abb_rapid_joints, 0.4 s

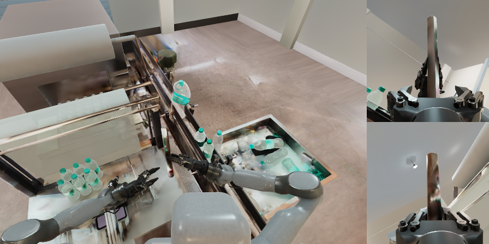R joints 49 42 -103 110 141 25 -58, 421 75 483, 8 90 43, 85 17 -50, 29. L joints 114 14 -50 -114 -124 -24 65, 376 127 407, 27 -87 42, -87 -3 49, 89. Camera -73 16 1231, 69 -1 -72, -2 -100 0
T_ROB_R: MoveAbsJ [49.2,41.8,-102.9,110.1,141.2,24.8,-58.2], vmax, fine, tool0;
T_ROB_R: g_MoveTo 29.0;
T_ROB_L: MoveAbsJ [114.0,14.0,-50.2,-114.2,-123.7,-24.2,65.1], vmax, fine, tool0;
T_ROB_L: g_MoveTo 89.4;

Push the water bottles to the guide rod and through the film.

T_ROB_R: g_MoveTo 0.0;
T_ROB_L: MoveAbsJ [119.7,25.3,-60.7,-117.8,-130.1,-29.8,55.6], vmax, fine, tool0;
